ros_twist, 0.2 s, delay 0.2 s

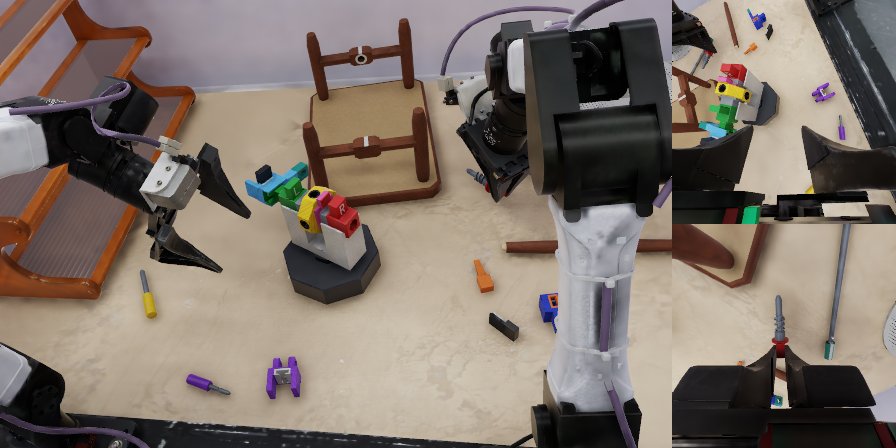R 409 -240 47, 29 24 -93, 61 -79 -1, 12. L 224 97 152, -12 -83 -55, -93 29 -23, 77. Camera -250 -196 701, 65 21 -73, 14 -98 -16

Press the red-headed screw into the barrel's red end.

right_twist: {linear: {x: -0.100, y: 0.083, z: 0.142}, angular: {x: 0.37, y: 0.32, z: 0.28}}
right_gripper: {position: 0.000}
left_twist: {linear: {x: 0.000, y: 0.000, z: 0.000}, angular: {x: 0.00, y: 0.00, z: 0.00}}
left_gripper: {position: 0.077}
